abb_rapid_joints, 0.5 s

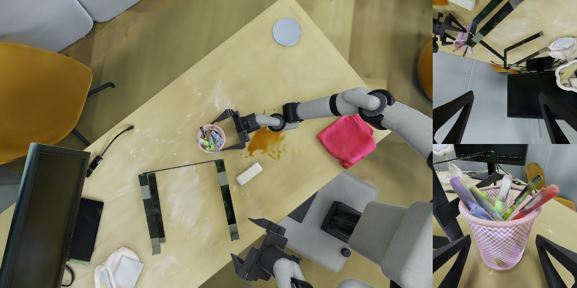R joints -45 22 -88 -50 67 -42 -15, 544 -30 49, 63 75 -18, 77 -64 0, 89. L joints 34 101 97 -140 10 -43 -79, 364 179 352, 60 2 -80, -4 100 -1, 89. Camera 502 70 1200, 3 -6 -100, -88 -48 0
T_ROB_R: MoveAbsJ [-44.8,21.6,-88.4,-50.2,67.3,-41.6,-15.5], vmax, fine, tool0;
T_ROB_R: g_MoveTo 88.7;
T_ROB_L: MoveAbsJ [34.3,100.9,97.4,-140.4,9.7,-43.2,-79.5], vmax, fine, tool0;
T_ROB_L: g_MoveTo 89.3;

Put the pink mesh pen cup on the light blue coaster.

T_ROB_R: MoveAbsJ [-44.0,17.3,-86.2,-45.8,66.7,-39.9,-16.3], vmax, fine, tool0;
T_ROB_R: g_MoveTo 83.5;
T_ROB_L: g_MoveTo 89.2;
